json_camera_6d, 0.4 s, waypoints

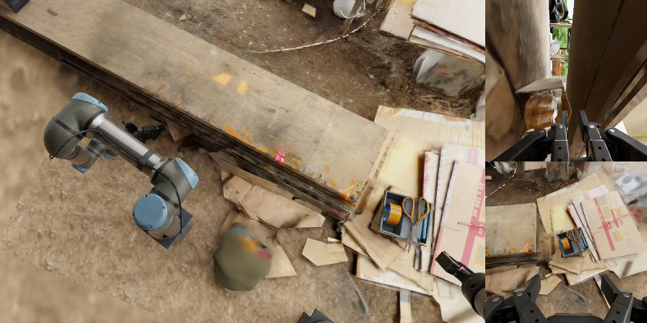R 550 264 784, 27 -11 96, 82 55 -17, 88. L -409 -176 1582, 90 -43 1, -12 -26 -96, 20. Camera 1545, 0 -31 -95
{"right": {"position": [0.550, 0.264, 0.784], "rotation": [0.507, -0.828, -0.241, 0.818, 0.550, -0.170], "gripper": 0.088}, "left": {"position": [-0.409, -0.176, 1.582], "rotation": [-0.418, -0.862, 0.287, -0.119, -0.261, -0.958], "gripper": 0.020}}

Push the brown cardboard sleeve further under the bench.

{"right": {"position": [0.550, 0.264, 0.784], "rotation": [0.507, -0.828, -0.241, 0.818, 0.550, -0.170], "gripper": 0.088}, "left": {"position": [-0.405, -0.170, 1.581], "rotation": [-0.418, -0.862, 0.288, -0.119, -0.262, -0.958], "gripper": 0.000}}
